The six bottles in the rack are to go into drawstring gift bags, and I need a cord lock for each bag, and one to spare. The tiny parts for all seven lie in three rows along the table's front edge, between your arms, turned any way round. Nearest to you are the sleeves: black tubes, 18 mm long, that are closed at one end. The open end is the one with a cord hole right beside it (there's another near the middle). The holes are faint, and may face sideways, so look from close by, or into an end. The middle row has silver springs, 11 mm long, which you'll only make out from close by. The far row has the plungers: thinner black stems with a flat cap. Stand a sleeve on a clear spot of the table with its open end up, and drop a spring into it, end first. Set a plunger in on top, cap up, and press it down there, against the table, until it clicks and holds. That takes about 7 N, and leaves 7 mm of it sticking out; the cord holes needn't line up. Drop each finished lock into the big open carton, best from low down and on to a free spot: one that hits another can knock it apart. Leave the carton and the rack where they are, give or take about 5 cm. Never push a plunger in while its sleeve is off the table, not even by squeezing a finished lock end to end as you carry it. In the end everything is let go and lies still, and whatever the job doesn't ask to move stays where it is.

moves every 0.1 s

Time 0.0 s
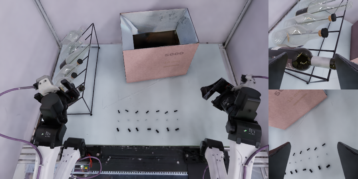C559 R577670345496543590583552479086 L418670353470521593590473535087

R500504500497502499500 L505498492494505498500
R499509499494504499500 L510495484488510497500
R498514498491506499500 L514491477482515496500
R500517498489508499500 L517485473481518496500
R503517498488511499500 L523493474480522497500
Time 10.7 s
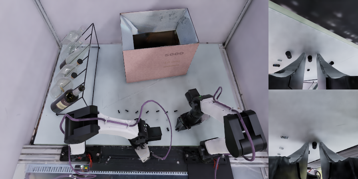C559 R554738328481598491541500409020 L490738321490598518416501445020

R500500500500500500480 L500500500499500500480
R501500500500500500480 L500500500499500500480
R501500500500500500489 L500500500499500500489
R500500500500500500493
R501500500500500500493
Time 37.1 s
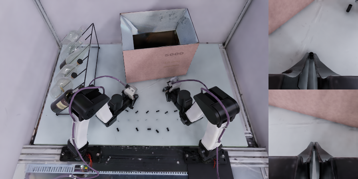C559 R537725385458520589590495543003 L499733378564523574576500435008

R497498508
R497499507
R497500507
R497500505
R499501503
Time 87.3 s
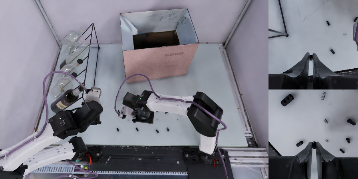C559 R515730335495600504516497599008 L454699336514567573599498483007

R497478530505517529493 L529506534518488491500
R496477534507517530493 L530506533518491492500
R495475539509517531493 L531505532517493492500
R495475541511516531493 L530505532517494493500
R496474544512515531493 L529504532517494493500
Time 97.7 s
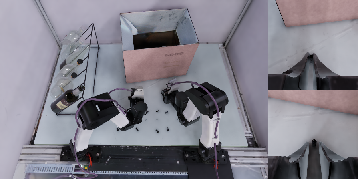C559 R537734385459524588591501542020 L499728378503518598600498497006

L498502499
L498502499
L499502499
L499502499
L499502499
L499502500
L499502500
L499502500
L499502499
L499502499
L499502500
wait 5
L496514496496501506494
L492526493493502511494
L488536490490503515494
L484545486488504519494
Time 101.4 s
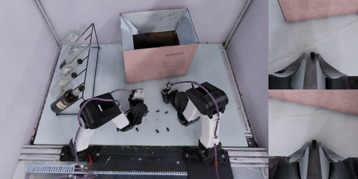C559 R537734386459524588591501542020 L498732377503519598600501497019

L503493502502500497500
L503493502
L502494501
L502496501
L501496501
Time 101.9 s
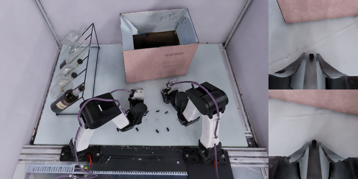C559 R537734386459524588591501542020 L499731377503518598600500497019

L501497501
L501497501
L501497500
L501497500
L501497501
L501497501
L501498501
L501498500
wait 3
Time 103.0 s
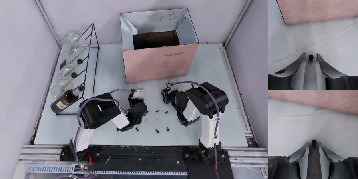C559 R537734386459524588591501542020 L499730377503518598600499497019

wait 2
R500498499 L500491498499501501500
R500496498 L500482495498502501500
R501494498 L499481493494508501500
R501495496 L499486492490515502500
R502498494 L497501489485522505500
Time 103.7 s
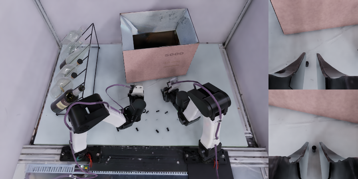C559 R536729387458519589591501542020 L501718377511518598599494489019

R503502492496500498500 L493516486482525509500
R504503490495500498500 L490524484480526511500
R505504489494500497500 L493525481480528512500
R506505487493500497500 L494525478480529513500
R506506486493500497500 L493525475480529513500
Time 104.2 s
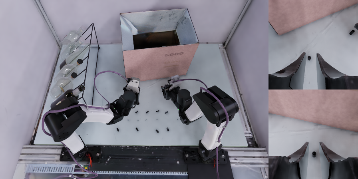C559 R536723387458516589591501542020 L499716375533532589594496466019

R503507485492498496500 L492527472480529514500
R498509485491496496500 L492527470481530515500
R493512485491494496500 L492526469481530515500
R488514484492493496500 L492522470482530515500
R482517484492492496500 L493517471484530514500
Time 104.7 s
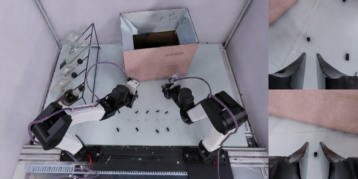C559 R535718385456517588590501544020 L495719367552554566578500438019

R478515484492492496500 L495511472485529513500
R478512486494492496500 L494510470486529513500
R478508489495493497500 L493511469486529514500
R479507490496494497500 L490511468487529514500
R478509489496494497500 L489512468487529514500
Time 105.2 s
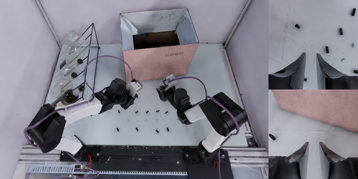C559 R527719381449520584586501552020 L492719360559569541556502417019

R479509489496495497500 L487512467488529515500
R479509490496495498500 L487511467489528515500
R480510491496496498500 L486512467489528516500
R482511492496497497500 L485514466489528516500
R482514492496497497500 L486516466489528517500
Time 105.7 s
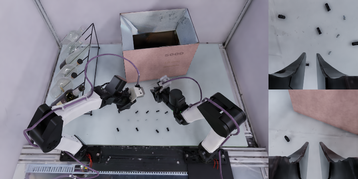C559 R519717378443518580581500558020 L488718353555581521528505404019

R482516492495497497500 L485518464489528518500
R482519492495497497500 L486518464490528518500
R482521492495497496500 L486517463491528518500
R482521491495497496500 L486517465493528518500
R482520492495497497500 L484516467494527519500
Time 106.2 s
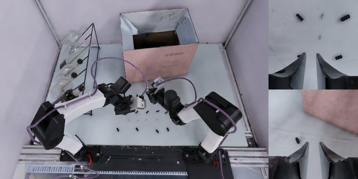C559 R512718376439519577579500562020 L485720345544590504500505400019

R484519493495497497500 L483516470496526519500
R485520493495498497500 L482516472497526520500
R488520494496498497500 L481516473498525520500
R488520493496498497500 L481516475499525520500
R490519495496498498500 L481516476500525520500
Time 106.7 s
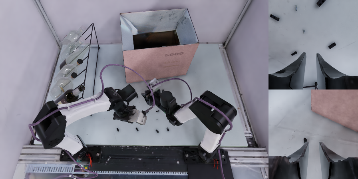C559 R507720374436521574576500565020 L482723336526597497465506407019

R490516495497498498500 L481516478501525520500
R490515496497498499500 L480518479502524520500
R491515495497497499500 L478519479503524520500
R492516495497497498500 L477521480504524520500
R493516495497497498500 L475523480505524521500
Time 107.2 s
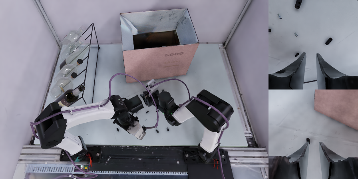C559 R505722374435521573575500566020 L481724331512599502437509423019

R492515495497497499500 L476523483506523520500
R492515495497497499500 L478522485508523519500
R493515494497497499500 L480519490505516515500
R493514494497497498500 L481517492505514513500
R494513494498497499500 L483516495505513512500
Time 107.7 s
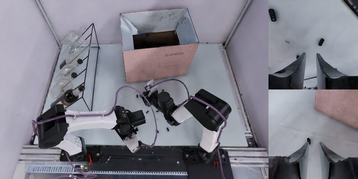C559 R504723374435521573574500567020 L478728327501599511420507441019

R494514494497497498500 L483516494505512512500
R494515494497497498500 L484516493504512511500
R495516494497497498500 L483516495504511511500
R495517494497497498500 L482515496503509510500
R495518494497497498500 L483514496502507510500
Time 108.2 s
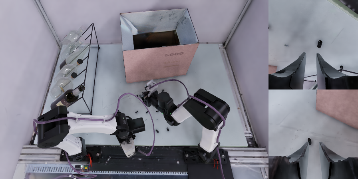C559 R504723374434521572574500567020 L477731326497598519412507452019

R495516494497497498500 L484512496500504508500
R495514494497497498500 L485510496499502508500
R496513494497497498500 L485510496499501508500
R496513494497497498500 L485510496499501507500
R496513494497498498500 L484510495498501508500
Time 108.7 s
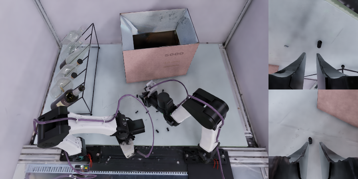C559 R503725374434522572573500568020 L477731326496598521411506454019

R496512495497498498500 L486509496498501507500
R497508496 L490507497498501506500
R499503498 L492505497499500505500
L493503497499500504500
L495501498
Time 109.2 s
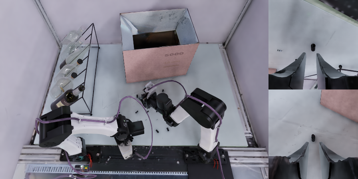C559 R503727373433524570572500569020 L474733325492598520410501455019

L497500499
hold
hold
hold
hold
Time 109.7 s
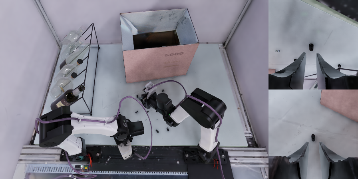C559 R503727373433524570572500569020 L474733325491598519410500456019

hold
hold
hold
R496504504 L500503501
R493508507 L500506501
R490510509 L500508500
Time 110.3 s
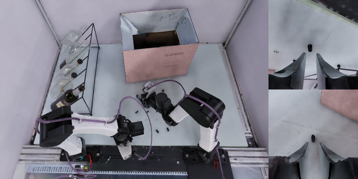C559 R502728373433525570572500569020 L473734325490598519410499456019

R491512508 L502508501
R493506506 L505506501
R493501507 L507505502501500497500
R493499507502500502500 L507505502501500497500
R492500508502500502500 L506506502501500497500
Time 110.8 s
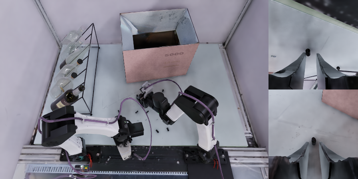C559 R499732376433527569572500569020 L472736325488598519410498456019

R493502507 L505506502501500497500
R494503506 L505505502501500497500
R496501504 L505504501500500497500
R497499503 L506502502500500497500
R498497502 L506501501500500497500
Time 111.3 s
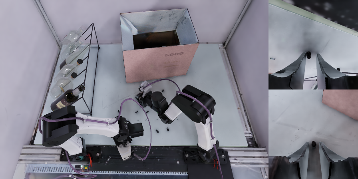C559 R498733377433527569572500569020 L472738325488597519410498456019

R498498502 L506501501500500497500
R498498502 L506501501500500497500
R498498502 L505501501
R499498501 L504501500
R499498500 L502501499
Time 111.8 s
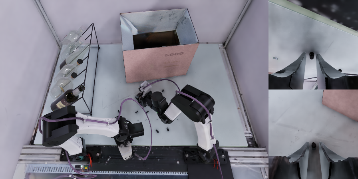C559 R498733377433525570572500569020 L473738325491598520410500456019

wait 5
R501502500
hold
hold
hold
hold
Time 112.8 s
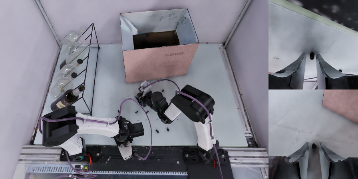C559 R497732378432524570572500570020 L473738325491598520410501456019

R501501500500500500486 L500500500500500500480
R501501500500500500486 L500500500500500500480
R501501500500500500491 L500500500500500500488
L500500500500500500493
L500500500500500500493
L500500500500500500493
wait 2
R502493498 L500492501498498499493
R504486497 L501484501497495498493
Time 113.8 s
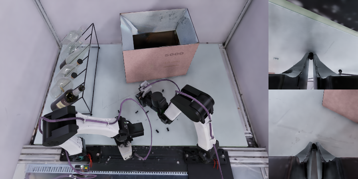C559 R497733378432524570572500570008 L473738325490598519411500455008

R507472496 L503478505492489495493
R509458496499502499500 L507474509489483492493
R513448501499504499500 L512474514488480489493
R517450506498507498500 L513477513488481489493
R518467508496507496500 L510482509490485491493
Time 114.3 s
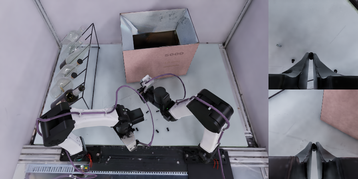C559 R499716377432521571572500569008 L475732330496600506421501439008

R520473511494509495500 L511485509490485491493
R522471513493510494500 L511486510489484491493
R520471512494510495500 L511488510490485492493
R521462512496510496500 L513487512491484490493
R522461512495511496500 L515488512491483489493
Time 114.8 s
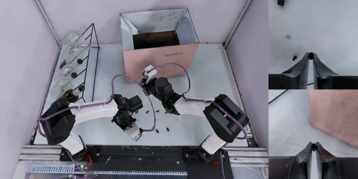C559 R503704381439527575578501563008 L478729334505600496433501426008

R522468510495510496500 L514488512492485489493
R523464511495511496500 L516487515492484488493
R524463510495511496500 L518487515493483487493
R522466509495510496500 L518488515494484487493
R524462509496510497500 L519487517494484486493
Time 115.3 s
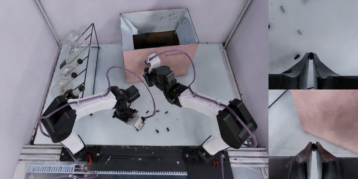C559 R508691386447531579584501555008 L480727338517598489448500415008

R525460508495511497500 L522487519495483484493
R524465507495510497500 L522487520496484484493
R525460508496510497500 L524486523497484482493
R526460507496511497500 L525486524498483481493
R525464506496510497500 L525485524499485482493
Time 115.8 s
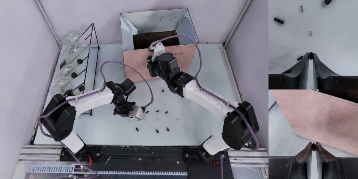C559 R513677391456535583588501547008 L483726342531594488465500406008

R526461507496511497500 L526484526500484482493
R527464509494511496500 L526484526500483481493
R525471508494511496500 L525484526500484482493
R525474513493511496500 L524484527501484480493
R526481515492512495500 L524484527501483480493
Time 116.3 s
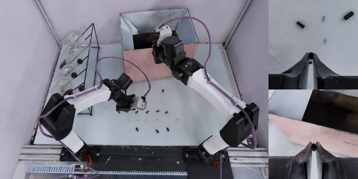C559 R519661397464535586593502538008 L488724349547588494483503402008

R524485515492511495500 L521485524501485481493
R525486521492511495500 L520485524502484481493
R526489525492512495500 L520483524503484479493
R523491524493511496500 L519482523503485480493
R524499527493511496500 L520478526505484479493
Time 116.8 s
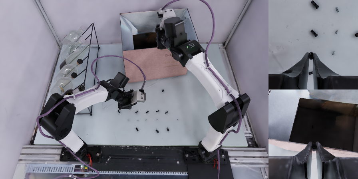C559 R524653408474540588596502527008 L491725354559581503501502400008

R525505528492511496500 L522475528506484478493
R523504527494510497500 L520476526507485479493
R523510529494511497500 L519475527507485479493
R523515529494511497500 L519473529508484478493
R521512525495510498500 L518473527508485479493
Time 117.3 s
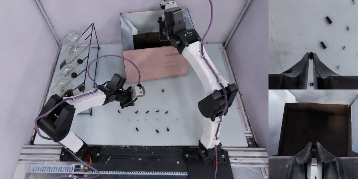C559 R529656422484545588598502517008 L495724359569570516520502402008

R521516527496510498500 L517472528510484478493
R523520527495511498500 L517470530511483478493
R521515523497510498500 L515470530511484480493
R521518525497511498500 L514468533513483479493
R522523524496511498500 L514467534514482478493
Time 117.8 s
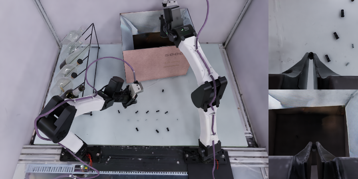C559 R534664434492549587600502508008 L498723363576558530536501407008

R520518521497511499500 L512470531513483480493
R521522523498511499500 L511469532514483480493
R523524523498512499500 L511469534515482479493
R521518521499511499500 L509473530514484481493
R521520521500513500500 L506477529514483481493
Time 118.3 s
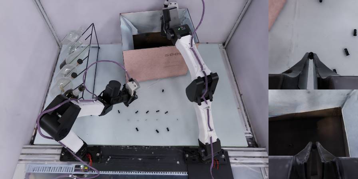C559 R538675445501550586600502498008 L499722370576543548553501415008

R522524516499513499500 L506476528515483481493
R521523511498512499500 L505476526515485482493
R520521510499511499500 L504481524513485484493
R519522508498510499500 L503483521512486485493
R518521506498510499500 L503485518510486487493
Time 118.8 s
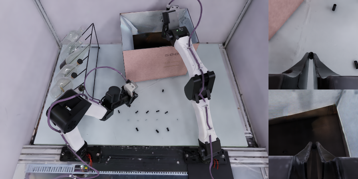C559 R543683449508552585599502489008 L499726374572532562565500424008

R516517504498508499500 L502484515509489489493
R515516503498507498500 L502482514509490490493
R514515502498507498500 L502481514509491490493
R514514502498507498500 L502485511508491491493
R513513501498506498500 L502487509507493492493
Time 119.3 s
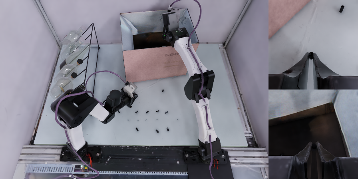C559 R544687450512553584599503484008 L499728376567529568571500430008

R513513501498506498500 L502486509507493493493
R513513500498506498500 L502486509507494493493
R513510500498505498500 L502486509506494494493
R512509500498505498500 L502485508506495494493
R511505499499504498500 L503483508506496494493
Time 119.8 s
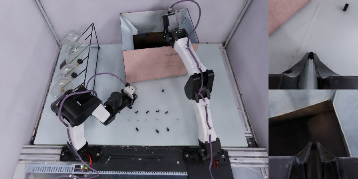C559 R545690450513555583598503482008 L498730376564528571574500433008

R511505499499504497500 L503482507506497494493
R510504499499504497500 L503483507506497494493
R510501498499504498500 L503484507506498494493
R509499499500503498500 L503485506505498495493
R507500498 L503488505504499496493
